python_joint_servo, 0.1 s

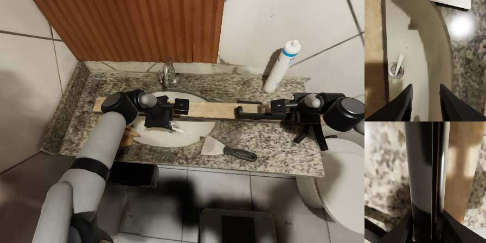R joints -48 31 -61 -105 -29 60 -72, 530 -74 50, 16 0 -99, 99 -1 16, 30. L joints -40 79 -41 -93 11 -7 -74, 468 365 96, -1 -35 -94, -100 3 0, 29. Torso joints 700. Base. Camera 189 263 671, 44 9 -89, 6 -100 -7
right.servo_j([-0.840, 0.548, -1.068, -1.834, -0.500, 1.041, -1.254])
right.gripper.move(0.030)
left.servo_j([-0.693, 1.375, -0.711, -1.628, 0.189, -0.118, -1.289])
left.gripper.move(0.029)
torso.move(0.700)
base.move(0.000, 0.000, 0.000)

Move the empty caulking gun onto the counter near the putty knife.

right.servo_j([-0.872, 0.551, -1.095, -1.900, -0.487, 1.120, -1.288])
right.gripper.move(0.000)
left.gripper.move(0.030)
